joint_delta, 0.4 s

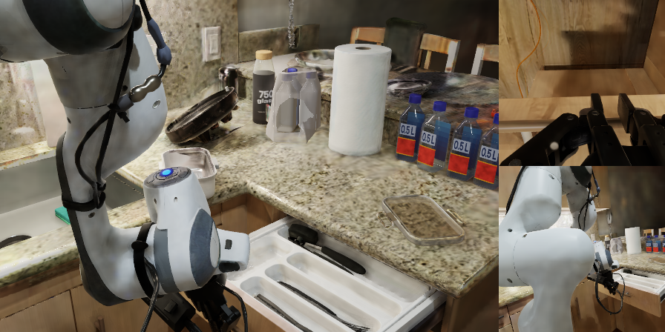R joints 37 27 -16 -140 -20 181 51, 491 196 -87, 26 -1 -96, 10 100 2, 18. Camera -6 -350 553, 66 63 -40, 69 -72 0

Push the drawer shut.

R412582554664507444445500
